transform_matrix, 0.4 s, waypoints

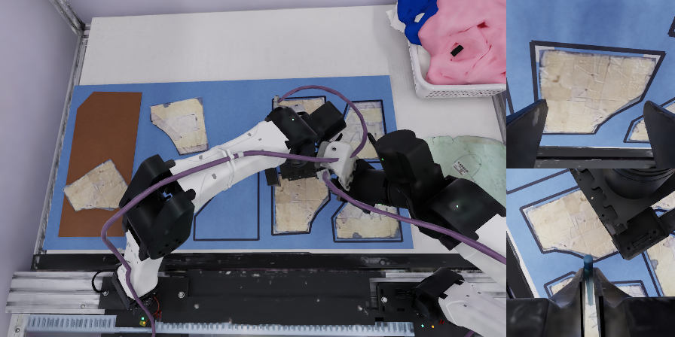R 202 -103 166, 29 68 -67, 94 -33 8, 6. L 260 -39 64, 20 -4 -98, 18 -98 7, 88. Camera 4 6 849, 33 7 -94, 3 -100 -7
right matrix: 0.162 0.942 0.295 0.202 0.660 -0.326 0.677 -0.103 0.734 0.085 -0.674 0.166; gripper: 0.006
left matrix: 0.963 0.180 0.203 0.260 0.191 -0.981 -0.037 -0.039 0.193 0.074 -0.978 0.064; gripper: 0.088

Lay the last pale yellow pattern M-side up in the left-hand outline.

right matrix: 0.621 0.720 0.310 0.243 0.594 -0.690 0.413 -0.091 0.511 -0.073 -0.856 0.154; gripper: 0.000
left matrix: 0.834 0.234 0.500 0.322 0.208 -0.972 0.107 0.118 0.511 0.015 -0.859 0.074; gripper: 0.089
